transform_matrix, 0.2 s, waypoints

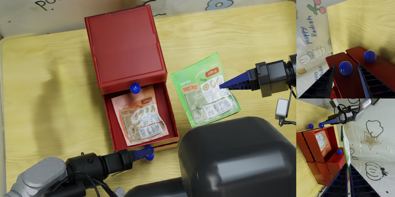R 293 -132 311, 0 96 -29, 13 29 95, 7. L 198 81 119, 6 -88 -46, 0 46 -89, 51. Camera 48 109 1266, 26 -6 -96, -21 -98 0
right matrix: -0.991 0.132 0.000 0.293 0.038 0.286 0.957 -0.132 0.126 0.949 -0.289 0.311; gripper: 0.007
left matrix: -0.998 -0.003 0.064 0.198 -0.058 0.464 -0.884 0.081 -0.027 -0.886 -0.463 0.119; gripper: 0.051

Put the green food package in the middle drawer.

right matrix: -0.989 0.146 0.014 0.316 0.045 0.207 0.977 -0.110 0.140 0.967 -0.211 0.314; gripper: 0.000
left matrix: -0.998 -0.002 0.065 0.195 -0.059 0.456 -0.888 0.102 -0.028 -0.890 -0.455 0.135; gripper: 0.052
